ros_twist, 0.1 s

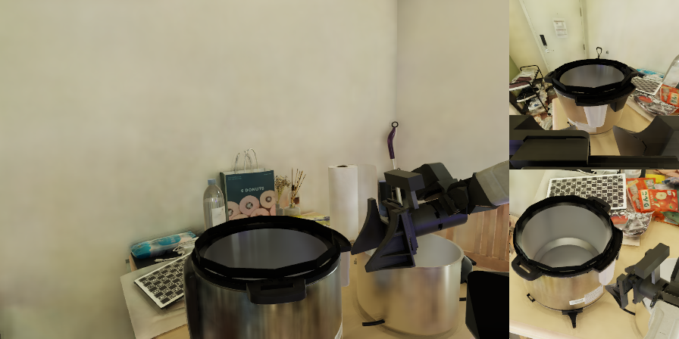R 476 -1 178, 56 80 -23, 81 -58 -4, 74. Camera 173 459 434, 81 -57 -13, -58 -81 -6

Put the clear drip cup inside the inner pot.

twist: {linear: {x: 0.030, y: 0.039, z: -0.021}, angular: {x: 0.02, y: 0.00, z: 0.03}}
gripper: {position: 0.074}
